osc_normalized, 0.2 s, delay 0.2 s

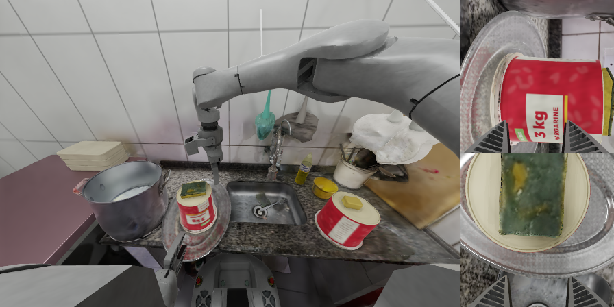R 320 96 370, 2 -1 -100, 97 25 2, 57. L 108 203 249, 95 -4 -30, 30 -2 95, 55. Base. Camera -110 26 774, 84 0 -54, 0 -100 -1

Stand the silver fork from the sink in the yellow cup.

[0.048, -0.162, -0.038, -0.080, -0.057, 0.012, 0.28, 0.000, 0.000, 0.000, 0.000, 0.000, 0.000, 0.06, 0.000, 0.000, 0.000]
